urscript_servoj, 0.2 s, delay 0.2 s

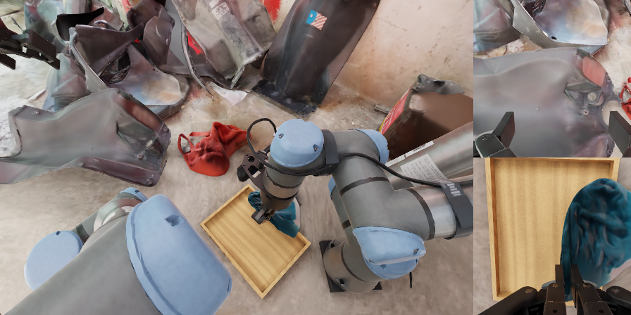R joints 4 -54 -142 -72 91 50, 108 -108 154, -3 3 -100, 68 -73 -4, 9. L joints -46 -53 -111 -86 71 41, 366 405 425, 46 0 -89, -2 -100 0, 87. Camera -109 0 755, 55 -5 -83, -5 -100 2
servoj([0.0734, -0.9481, -2.4777, -1.2540, 1.5953, 0.8814]) # right
rq_move(228) # right
servoj([-0.7983, -0.9238, -1.9412, -1.4952, 1.2472, 0.7163]) # left
rq_move(1) # left

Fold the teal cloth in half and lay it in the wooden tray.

servoj([0.1171, -0.9831, -2.4719, -1.1968, 1.6083, 0.9268]) # right
rq_move(255) # right
